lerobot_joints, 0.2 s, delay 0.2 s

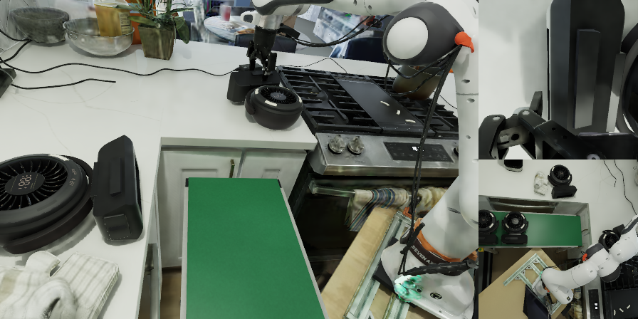R joints -3 35 -13 -71 9 105 -86, 709 -145 121, -2 0 -100, -94 34 2, 89. Camera 180 637 486, 44 -64 -63, -74 -66 15
{"j1.pos": -2.5, "j2.pos": 34.6, "j3.pos": -13.4, "j4.pos": -70.9, "j5.pos": 8.8, "j6.pos": 105.0, "j7.pos": -86.4, "grip.pos": 100}

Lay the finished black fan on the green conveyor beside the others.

{"j1.pos": -2.1, "j2.pos": 33.7, "j3.pos": -13.3, "j4.pos": -75.0, "j5.pos": 8.9, "j6.pos": 109.3, "j7.pos": -86.7, "grip.pos": 100}
